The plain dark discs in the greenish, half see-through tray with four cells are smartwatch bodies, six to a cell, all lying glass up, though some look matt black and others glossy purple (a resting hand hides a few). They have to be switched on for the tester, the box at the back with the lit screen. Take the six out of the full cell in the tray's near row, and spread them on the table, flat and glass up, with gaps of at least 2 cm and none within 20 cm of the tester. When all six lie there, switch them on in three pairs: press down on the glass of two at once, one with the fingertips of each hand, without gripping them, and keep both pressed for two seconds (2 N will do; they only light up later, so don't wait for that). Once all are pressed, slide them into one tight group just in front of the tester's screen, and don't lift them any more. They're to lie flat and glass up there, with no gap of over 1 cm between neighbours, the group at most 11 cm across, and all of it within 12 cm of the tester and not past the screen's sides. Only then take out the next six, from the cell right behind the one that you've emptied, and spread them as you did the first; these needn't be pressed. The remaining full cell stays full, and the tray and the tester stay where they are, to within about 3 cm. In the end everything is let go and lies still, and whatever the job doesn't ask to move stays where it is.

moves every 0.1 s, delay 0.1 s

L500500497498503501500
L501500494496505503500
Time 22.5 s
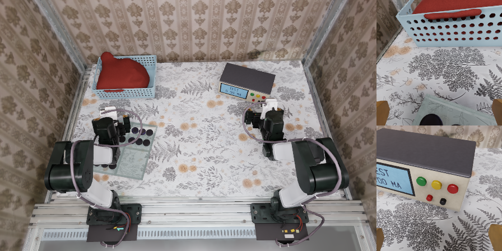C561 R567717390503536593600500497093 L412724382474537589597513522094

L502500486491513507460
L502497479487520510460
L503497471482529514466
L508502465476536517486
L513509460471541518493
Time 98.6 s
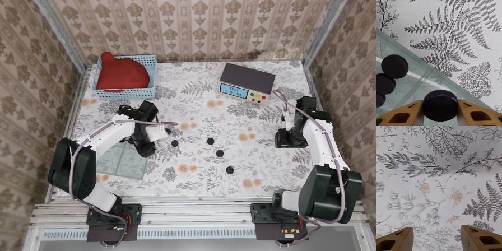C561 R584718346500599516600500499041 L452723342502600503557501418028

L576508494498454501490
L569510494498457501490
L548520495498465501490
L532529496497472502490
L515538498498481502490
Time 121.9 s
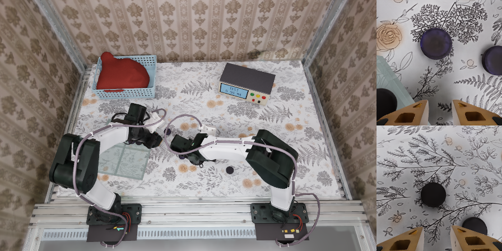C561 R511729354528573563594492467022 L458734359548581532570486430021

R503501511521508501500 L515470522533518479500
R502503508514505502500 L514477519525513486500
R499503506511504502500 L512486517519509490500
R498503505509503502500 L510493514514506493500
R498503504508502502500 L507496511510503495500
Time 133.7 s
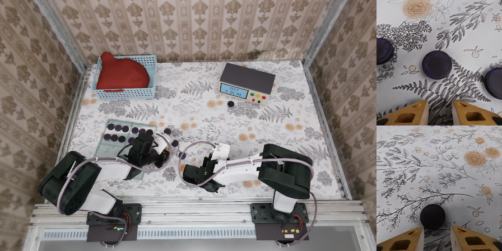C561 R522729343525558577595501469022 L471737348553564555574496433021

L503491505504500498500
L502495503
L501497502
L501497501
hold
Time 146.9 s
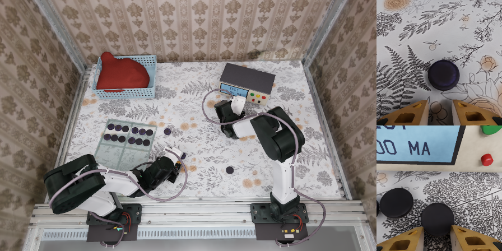C561 R547737401534556576592496462022 L481738335543560567585499447021

R490502502498494506500 L501499502
R490502502498494506500 L501498501
R491502502498495505500 L501498501
R492502501499495505500
R492502500499496504500
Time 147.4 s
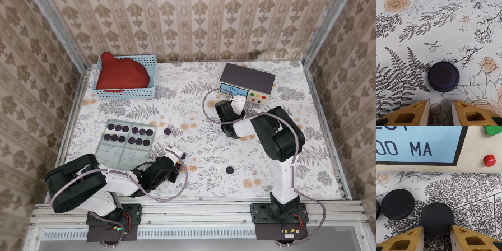C561 R547737402532557576593497463022 L481738336543560567585499447021

R492502500499496504500
R493502499499497503500
R494501499499497502500
R496501499
R497501498
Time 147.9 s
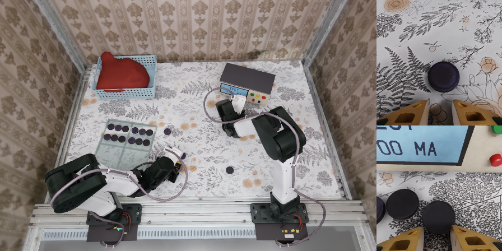C561 R546737402529558576594499465022 L481738336543560567585499447021

R499501498
R499501498
R500501498
R500501498
hold
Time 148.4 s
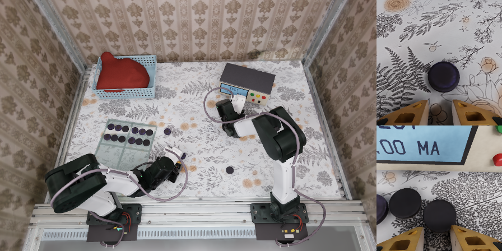C561 R545737402528559576594500466022 L481738336543560567585499447021

hold
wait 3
R500501498
R499498495 L502501499
R499495492 L504502498
R500489493 L505502500
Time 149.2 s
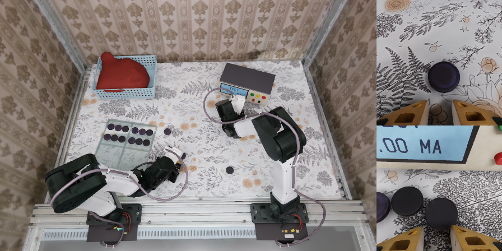C561 R544737401526559576595500468022 L481738336542560568585499448021

R502483497 L506503502
R504472493501503500500 L510502506
R504461489503503500500 L512501509
R500461472505502501500 L516500514500505499500
R497468456505501501500 L520500518499509499500
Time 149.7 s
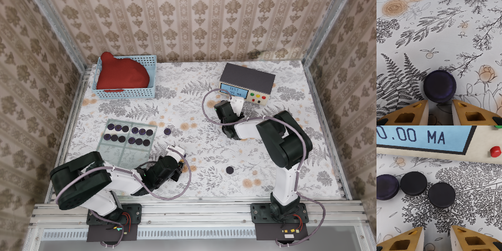C561 R542733395523562575596497472022 L484738337542560568586500448021

R497481437504501501500 L523501522499512499500
R497486429504502501500 L527501522500514499500
R499485426506504501500 L530501520501515498500
R500482427507506501500 L530502519501516498500
R502483428508507501500 L529503519501516497500
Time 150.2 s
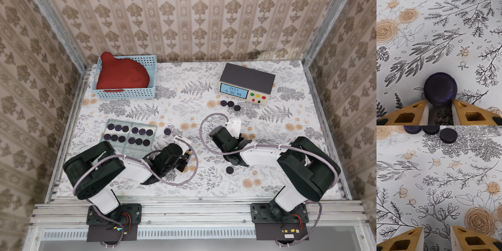C561 R533730360510566574599498488022 L491738348547560565581499442021

R504485427508508501500 L529504520501515497500
R509487430507509500500 L529505519502513498500
R511487433508510500500 L529507518502511498500
R515487452509512500500 L527508518502509498500
R511485469511512502500 L525510519501507498500
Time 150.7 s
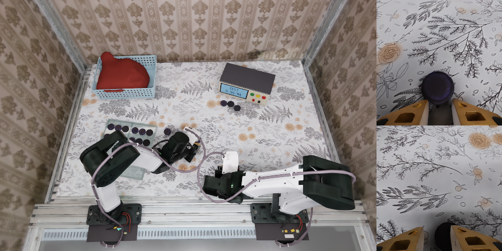C561 R528731325504569573600497498022 L502738357554557562576498435021

R510491491512513503500 L524512519501506499500
R507497503512511503500 L523514519500505499500
R502498510512508504500 L522516519500504500500
R499498512511506504500 L520518519499504501500
R497498512511504504500 L519519519499503501500
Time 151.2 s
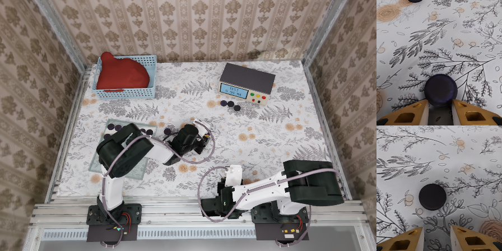C561 R532734320511568573599496489022 L511738366556553563575498434021

R496499512511503504500 L518521518499503502500
R495500512511502504500 L517521518498502502500
R495500512511502504500 L516522519498501502500
R494498512511502504500 L515523519497501503500
R494497512510502504500 L515524519497500503500
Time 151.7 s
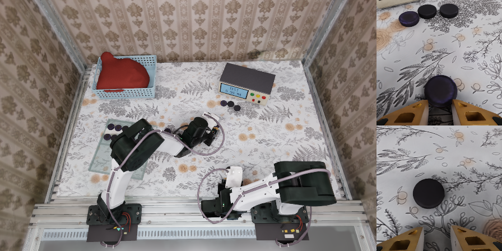C561 R532737321512566574599496488022 L523738376558550565576497435021

R495497510508502504500 L514525520496500504500
R496497509507502503500 L513526521496499504500
R496497508507502503500 L512527521496498505500
R496497508506502503500 L510528521496497505500
R497497508506502503500 L509528522495496505500
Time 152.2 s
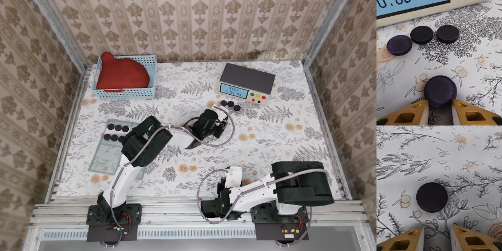C561 R532737322511564576599497488022 L532738385558549566576497435021

R497497507506502503500 L509527522495496504500
R497497507505502503500 L506526519495496504500
R498497505504502502500 L503525516495496504500
R499497504503501501500 L499523512495497504500
R499497503 L497522509496497504500
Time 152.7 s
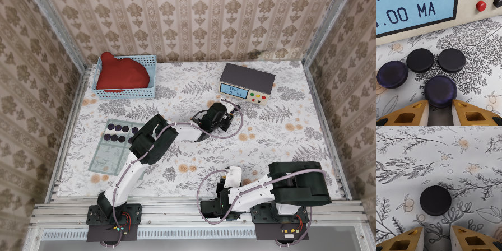C561 R531737323510562578599500487022 L539738392555550567578497438021

R500497502 L494518506496498503500
R500497502 L493514505497498503500
R500497501 L494508504498499502500
R500497501 L493503504498499502500
R499497501 L493503504
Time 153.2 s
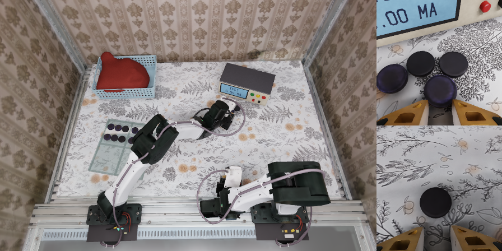C561 R531737323511561578599500486022 L539738393553552567579498439021

R499497501 L493504504
R500498500 L494503504
L493503504
L494503504
L494503504
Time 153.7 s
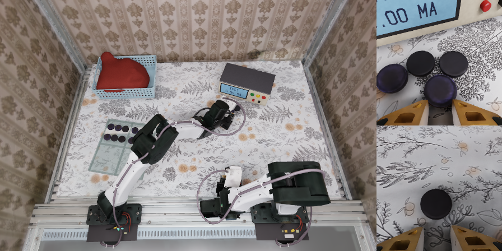C561 R531737323511560579599500486022 L539738393553553566579498439021

L494503504
L494503504
L494503503
L495503503
L496503501
L498503500
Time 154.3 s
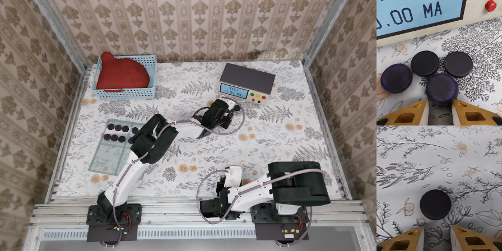C561 R531737323511560579599500486022 L538738394552553567580497440021

L499503499
L499503499
L499503499
L499503499
L499503499
L499503499
L499503499
L499503499
L499503499
L499503499
R500503502 L497499496
R500505503 L495494494
R500506507 L495489494
R500506511 L498483495
R502505516 L496473493500499500500
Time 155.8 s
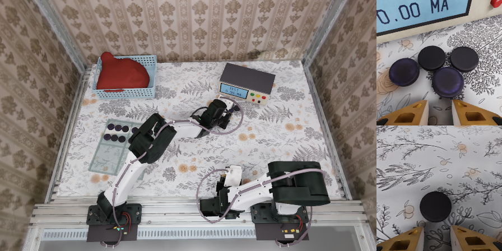C561 R531737325512561579599501484022 L535738394551555566580498440021

R503504519 L491462491
R503502522500497500500 L475461485501495498500
R501502522499496500500 L463460482503492496500
R499502522499495501500 L449460478505488494500
R497503522499495501500 L443459478507486492500
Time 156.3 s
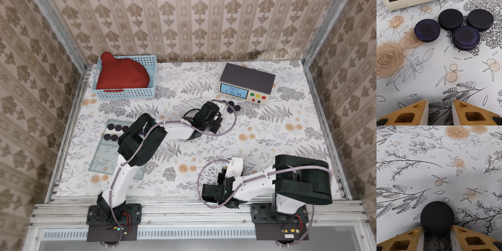C561 R534737334515560578598499482022 L518738384541566564584501445021

R496503521499494502500 L440459480509484490500
R495504521499494502500 L440459483510483489500
R493504521499494503500 L443457486511483488500
R492505521499494503500 L443458486511483489500
R492505521498494504500 L447458488512484488500
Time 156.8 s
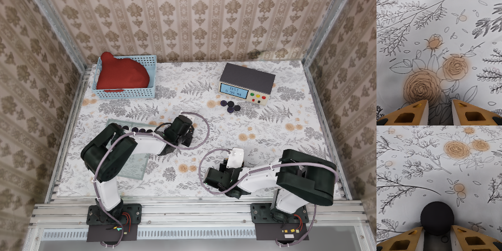C561 R536737343517559579598497481022 L485736368524570568593504463021

R492505521498494504500 L450461490512485489500
R492506521498493503500 L465468495512488490500
R492506522498493503500 L477475500511491491500
R492506522498493503500 L495485506511494491500
R492504523498493503500 L505491511511497491500
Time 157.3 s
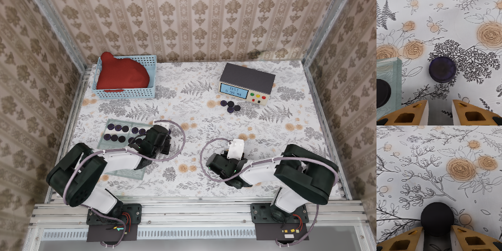C561 R538737352518560578598497480022 L465735360514569571597505477021

R491503524498493504500 L513488516512498490500
R490502527499493504500 L516487518512499490500
R488501529499492504500 L516487518512499491500
R487501531499492504500 L515490515510499492500
R487501533499492504500 L513494513509499493500
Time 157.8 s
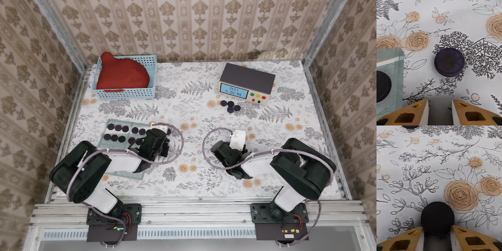C561 R540737361519560577598496479022 L465738361515567573597503478021

R487501534499492505500 L512496512508499493500
R487502535500491505500 L511497510507499494500
R487503535500491505500 L510498507506500495500
R487503535501491504500 L509498505504500496500
R488504535501491504500 L508498504503500497500
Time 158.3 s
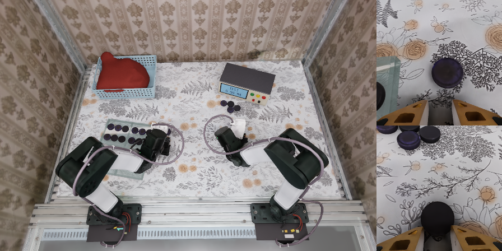C561 R542737374519561577598497479022 L467738363516562577598500479021

R489504535501491504500 L508499503503500497500
R490505535501491503500 L508498503503500497500
R490505534501491503500 L507499503502500497500
R490506533501491503500 L507499501
R490506529501492503500 L505499501
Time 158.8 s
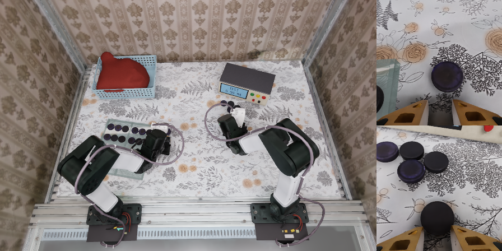C561 R543737386518560578598497479022 L467738364516561578598499480021

R490506525501492503500 L504499500
R490506518501492502500 L503498500
R490506513500492502500 L503499500
R490505509500492503500 L503499500
R490505506500492503500 L503499500
